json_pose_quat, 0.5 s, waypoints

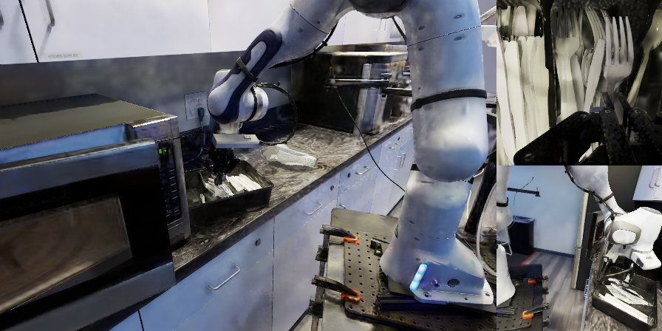R 561 -144 72, 10 12 -99, 73 67 15, 9. Camera 232 618 497, 26 -87 -41, -96 -28 -1
{"arm": {"position": [0.561, -0.144, 0.072], "rotation": [0.024, 0.401, 0.913, 0.074], "gripper": 0.009}}

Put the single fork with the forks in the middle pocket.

{"arm": {"position": [0.564, -0.145, 0.059], "rotation": [0.027, 0.410, 0.909, 0.066], "gripper": 0.000}}
